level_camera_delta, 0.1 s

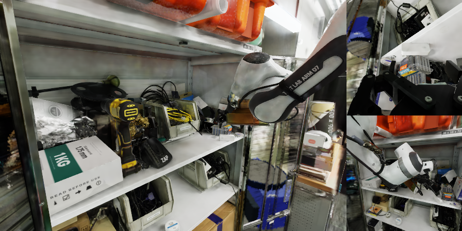R 254 207 719, 5 80 60, -100 0 9, 87. Camera 603, 0 21 98, 100 -1 0

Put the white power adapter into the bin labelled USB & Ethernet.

R500521516500502500499
